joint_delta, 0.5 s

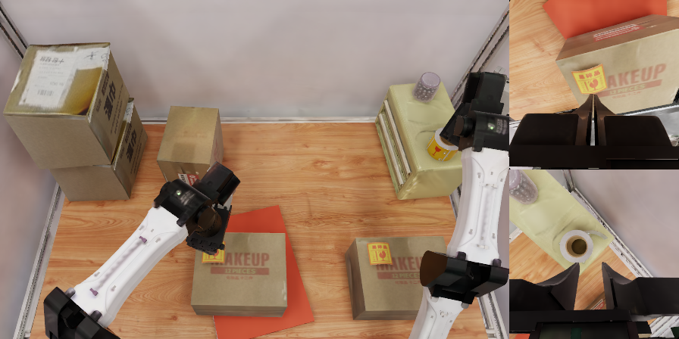R joints -12 128 153 -73 22 20, 491 -464 289, 52 -49 -70, -66 -75 4, 37. L joints -35 103 101 -76 -1 -22, 275 95 182, 17 -10 -98, -24 -97 5, 0. Camera -6 -5 1027, 49 1 -87, 0 -100 -1

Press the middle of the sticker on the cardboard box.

R500496498506499497502 L498517524485474502500
